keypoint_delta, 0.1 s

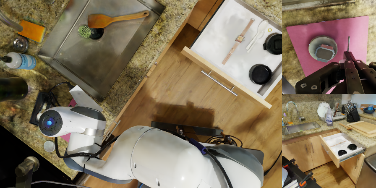R -339 806 -162, -14 98 -15, 73 0 -69, 1. Camera 850, -10 99 -7, 99 10 0

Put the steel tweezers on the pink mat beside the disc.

R502510500503500498497500504
